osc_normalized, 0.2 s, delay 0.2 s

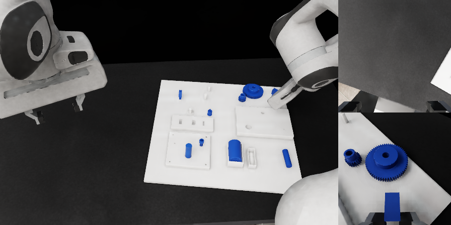R 580 -381 41, 35 32 -88, 66 -75 -1, 11. L 347 174 255, -1 -3 -100, 34 -94 3, 58. Camera -121 3 710, 70 -6 -71, -8 -100 0

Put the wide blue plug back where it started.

[-0.001, -0.003, -0.020, 0.000, 0.000, 0.000, 1.00, 0.000, 0.000, 0.000, -0.004, 0.004, 0.002, -0.48]
